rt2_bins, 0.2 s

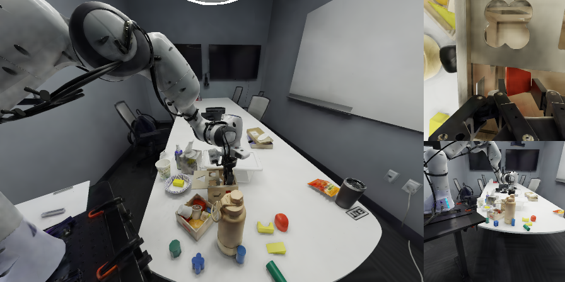R 613 -105 93, -22 -10 -97, 62 75 -22, 37. Camera 221 -412 597, 62 64 -45, 72 -70 -1

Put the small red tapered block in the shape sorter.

0 128 129 130 129 129 128 120
